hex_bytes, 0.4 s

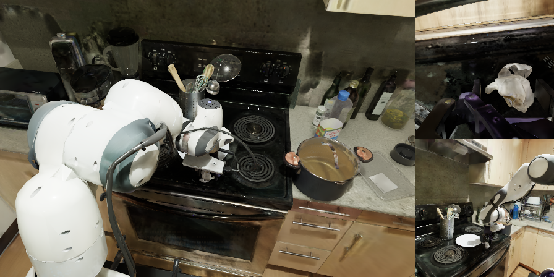R 6 814 648, 0 100 -1, -96 0 29, 66. Camera 877, 0 69 73, 100 -1 0

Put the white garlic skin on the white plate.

7F78027FA7FA7F17F6E47
